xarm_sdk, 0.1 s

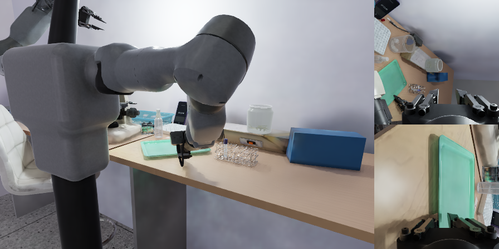R 324 -198 12, 58 63 -52, 36 37 86, 18. L 369 231 541, 32 -86 -41, 8 -40 91, 32. Camera -453 -680 336, 85 48 -22, 49 -87 0
right.set_servo_cartesian([323.8, -197.9, 11.7, 121.0, -0.5, 137.2])
right.set_gripper_position(168)
left.set_servo_cartesian([369.0, 230.8, 540.9, 114.0, -3.3, 19.1])
left.set_gripper_position(305)

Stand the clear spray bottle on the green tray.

right.set_servo_cartesian([315.0, -211.6, 16.7, 120.9, -0.3, 136.6])
right.set_gripper_position(191)
left.set_servo_cartesian([369.0, 231.0, 541.0, 114.0, -3.3, 19.2])
left.set_gripper_position(304)
